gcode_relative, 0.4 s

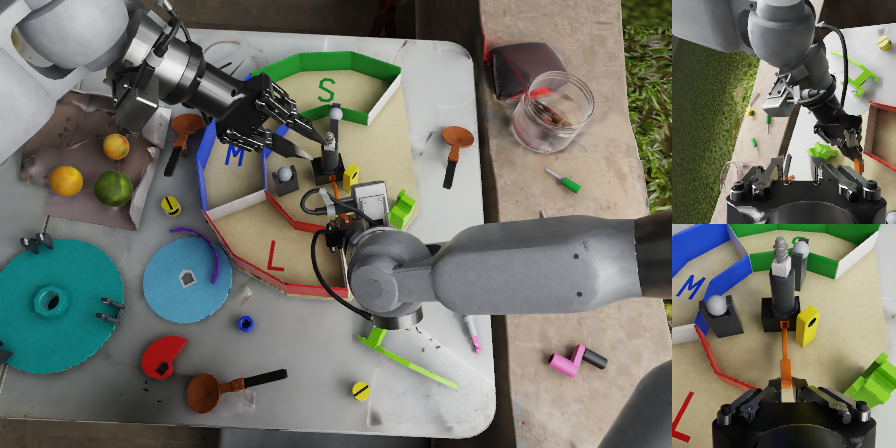R 468 -26 46, 54 19 -82, 26 -96 -5, 12. L 464 14 281, -8 -74 -67, -31 66 -69, 28. Camera 122 -27 896, 37 1 -93, 4 -100 0

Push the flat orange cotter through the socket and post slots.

T1 G91 G1 X5.0 Y0.0 Z-3.2 A-1.7 B-3.0 C0.3 S0.0
T2 G91 G1 X0.0 Y0.0 Z0.0 A0.0 B0.0 C0.0 S26.8
